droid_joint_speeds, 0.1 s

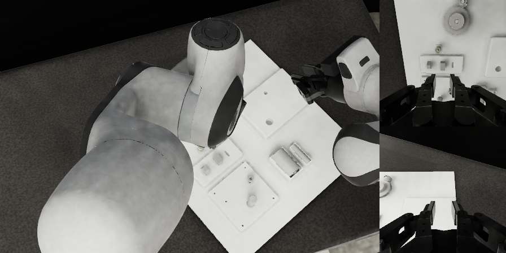R joints -86 35 60 -152 -29 196 -76, 530 -327 137, 63 28 -72, 39 -92 -1, 27. L joints -26 22 -11 -115 -1 132 -104, 456 -109 133, -12 -2 -99, 39 -92 -3, 24. Camera 163 41 1033, 34 -11 -93, -30 -95 0

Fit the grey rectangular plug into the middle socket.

[0.00, 0.00, 0.00, 0.00, 0.00, 0.00, 0.00, 0.68, 0.01, 0.00, -0.01, 0.00, 0.00, 0.00, 0.00, 0.71]
